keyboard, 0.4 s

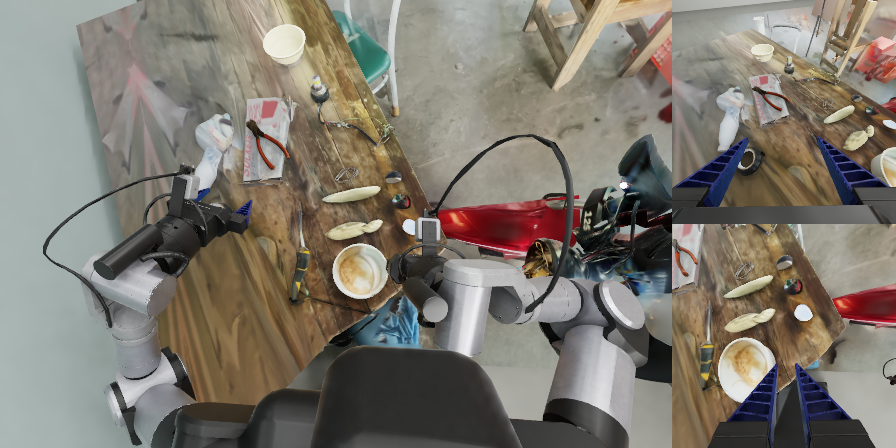R 73 756 178, -18 85 50, 97 22 -3, 26. L -308 659 306, 25 57 79, 95 1 -31, 103. Camera 862, -10 94 33, 99 11 0

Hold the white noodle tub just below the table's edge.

R> a17 f10 s21 k5 j1 x1
